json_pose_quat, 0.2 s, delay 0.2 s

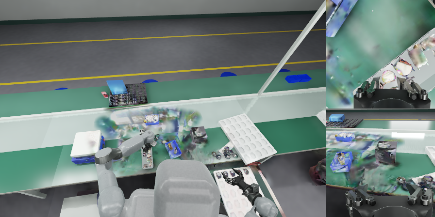R 302 -446 224, 76 32 -57, 37 -93 -2, 89. L 503 152 15, 0 1 -100, -87 50 0, 40. Camera -41 21 1332, 63 1 -78, 5 -100 2
{"right": {"position": [0.302, -0.446, 0.224], "rotation": [0.097, -0.869, -0.164, -0.456], "gripper": 0.089}, "left": {"position": [0.503, 0.152, 0.015], "rotation": [0.004, -0.501, 0.866, 0.002], "gripper": 0.040}}

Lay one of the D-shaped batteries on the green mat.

{"left": {"position": [0.501, 0.148, 0.013], "rotation": [0.001, -0.501, 0.866, 0.000], "gripper": 0.026}}
